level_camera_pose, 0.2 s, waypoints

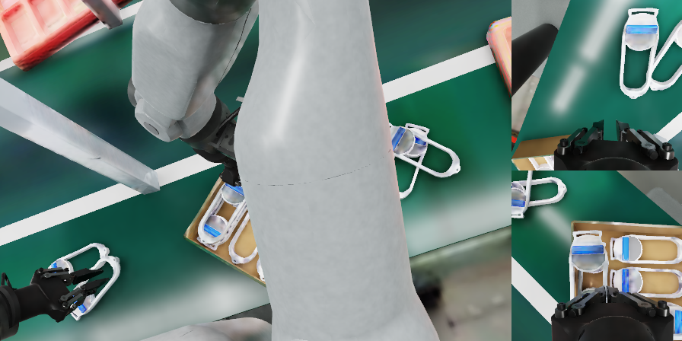R -166 767 213, 17 98 -7, -48 2 -88, 5. L -472 755 42, 33 89 32, -72 1 70, 20. Camera 865, -22 93 28, 97 23 0
R459692303517598493452502412005 L382689261533589532428501570020

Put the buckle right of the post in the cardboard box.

R458692303515598492451501413000 L378689259532589532429501570020
